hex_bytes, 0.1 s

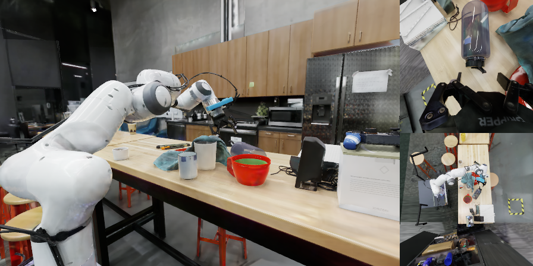R 145 181 979, 41 83 -38, -91 34 -25, 84. Camera 288, -1 16 99, 100 4 0

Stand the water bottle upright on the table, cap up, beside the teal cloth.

8008008008008008000DF
